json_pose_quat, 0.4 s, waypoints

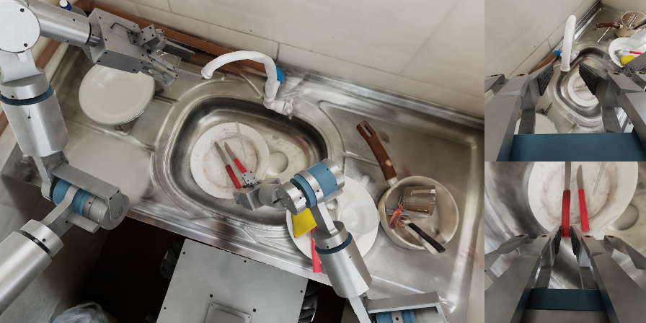R 468 69 -10, 13 29 -95, 69 -72 -13, 17. L 640 234 271, 37 -52 -77, -81 -59 1, 48. Camera 307 18 912, 25 8 -96, 30 -96 0
{"right": {"position": [0.468, 0.069, -0.010], "rotation": [0.114, -0.919, -0.358, -0.116], "gripper": 0.017}, "left": {"position": [0.640, 0.234, 0.271], "rotation": [0.157, 0.839, -0.425, 0.302], "gripper": 0.048}}

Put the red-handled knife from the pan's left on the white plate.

{"right": {"position": [0.470, 0.069, -0.021], "rotation": [0.114, -0.916, -0.370, -0.105], "gripper": 0.000}, "left": {"position": [0.638, 0.232, 0.267], "rotation": [0.158, 0.839, -0.425, 0.300], "gripper": 0.050}}
